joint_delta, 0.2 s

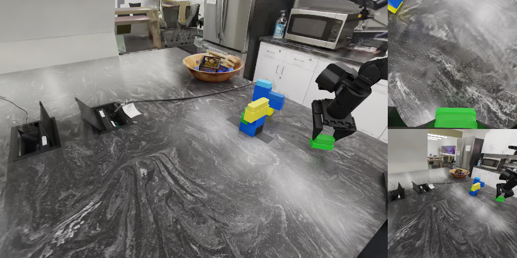R joints -19 73 44 -43 18 46, 210 -99 58, 16 -39 -91, -92 -38 0, 55. Camera 288 568 460, 43 -69 -58, -84 -54 2

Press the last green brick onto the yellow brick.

R528554625446465412489
